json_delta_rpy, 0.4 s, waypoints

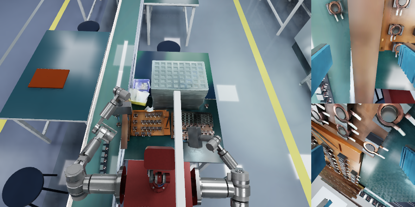R 401 -181 71, 34 62 -71, -84 -14 -52, 74. L 482 259 162, -14 -2 -99, 10 -99 0, 67. Camera -107 18 1342, 53 1 -85, 3 -100 1

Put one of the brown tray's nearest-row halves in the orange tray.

{"right": {"position": {"x": -6.6, "y": 39.0, "z": -15.4}, "rotation": {"roll": -1.6, "pitch": 23.1, "yaw": -4.4}}, "left": {"position": {"x": 0.1, "y": 0.0, "z": 0.0}, "grip": 0.88}}
